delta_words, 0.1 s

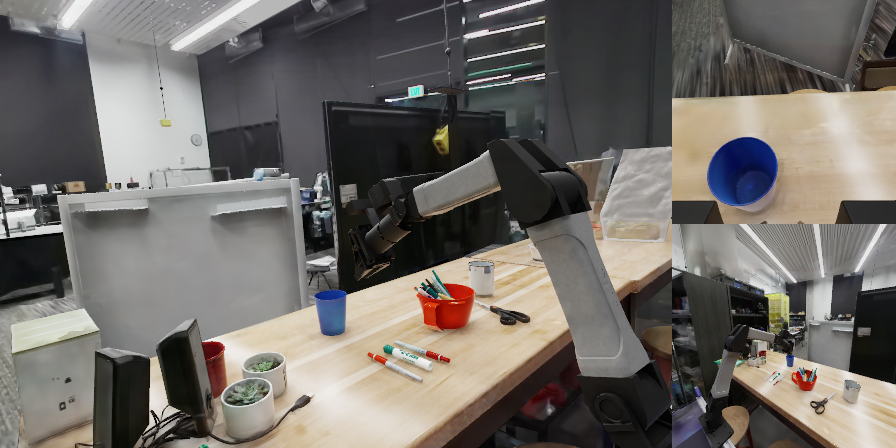R 48 235 862, -51 55 66, 80 2 60, 23. Camera 381, -1 12 99, 100 7 0

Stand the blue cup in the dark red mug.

R left 17 up 1 away 15 tipaway 6 tipleft 6 open 1
